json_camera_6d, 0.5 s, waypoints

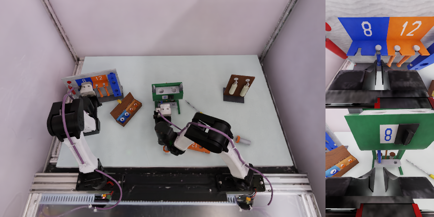R -4 10 1034, -7 -82 57, 100 -7 2, 26. L -364 -75 1077, -21 -76 62, 98 -19 10, 10. Camera 960, -1 -51 -86
{"right": {"position": [-0.004, 0.010, 1.034], "rotation": [-0.020, -0.568, -0.823, 0.997, -0.069, 0.023], "gripper": 0.026}, "left": {"position": [-0.364, -0.075, 1.077], "rotation": [-0.041, -0.625, -0.779, 0.977, -0.187, 0.099], "gripper": 0.010}}

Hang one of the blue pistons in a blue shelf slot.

{"right": {"position": [-0.004, -0.011, 1.046], "rotation": [-0.024, -0.570, -0.822, 0.997, -0.071, 0.021], "gripper": 0.026}, "left": {"position": [-0.362, -0.073, 1.075], "rotation": [-0.043, -0.627, -0.778, 0.979, -0.182, 0.093], "gripper": 0.026}}
